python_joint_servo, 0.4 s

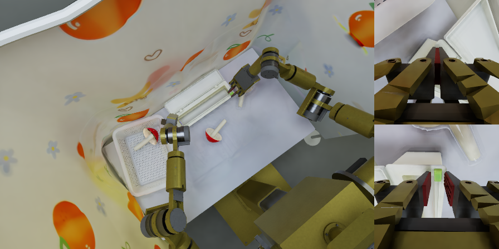R joints -40 93 -125 69 40 -100 -47, 572 -188 95, 2 31 -95, -100 5 -1, 20. L joints -17 92 48 -52 -143 48 -73, 642 128 93, 22 -26 -94, 61 -72 34, 0. Camera 437 210 1334, 12 -9 -99, -62 -79 0
right.servo_j([-0.694, 1.627, -2.175, 1.201, 0.703, -1.740, -0.815])
right.gripper.move(0.020)
left.servo_j([-0.295, 1.608, 0.830, -0.901, -2.488, 0.841, -1.282])
left.gripper.move(0.000)

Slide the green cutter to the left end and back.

right.servo_j([-0.692, 1.631, -2.178, 1.197, 0.702, -1.739, -0.813])
right.gripper.move(0.007)
